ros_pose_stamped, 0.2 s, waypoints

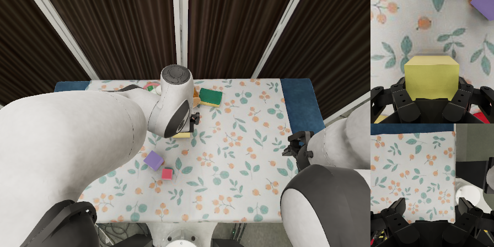R 326 -245 306, -1 -1 -100, -100 -2 1, 85. L 538 26 52, 1 0 -100, -6 100 0, 67. Camera 242 -17 773, 39 3 -92, 5 -100 -2
right_pose: {position: {x: 0.3258, y: -0.2450, z: 0.3064}, orientation: {x: 0.713, y: -0.701, z: 0.001, w: 0.009}}
right_gripper: {position: 0.0850}
left_pose: {position: {x: 0.5378, y: 0.0264, z: 0.0521}, orientation: {x: -0.028, y: 1.000, z: 0.001, w: 0.003}}
left_gripper: {position: 0.0668}

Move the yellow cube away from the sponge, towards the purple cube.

left_pose: {position: {x: 0.5351, y: 0.0277, z: 0.0824}, orientation: {x: -0.031, y: 1.000, z: -0.001, w: 0.001}}
left_gripper: {position: 0.0847}
